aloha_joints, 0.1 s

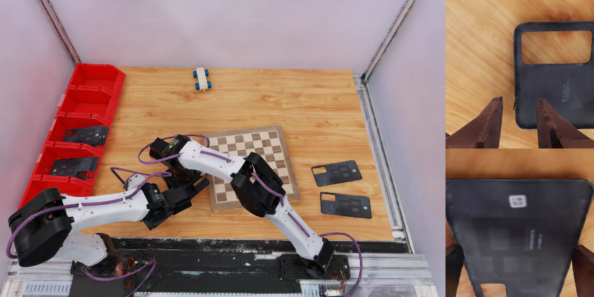R joints 58 138 116 -69 0 106, 220 112 13, 0 -2 -100, -73 -68 2, 76. L joints -58 79 38 -54 -30 -102, 140 180 26, 38 32 -87, 67 -74 2, 23. Camera -157 -26 992, 49 0 -87, 2 -100 1
[-1.020, 1.373, 0.662, -0.948, -0.522, -1.784, 0.25, 1.016, 2.405, 2.019, -1.203, 0.002, 1.842, 0.83]

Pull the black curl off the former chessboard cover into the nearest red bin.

[-1.017, 1.379, 0.672, -0.960, -0.518, -1.784, 0.25, 1.018, 2.445, 1.999, -1.212, 0.043, 1.846, 0.75]
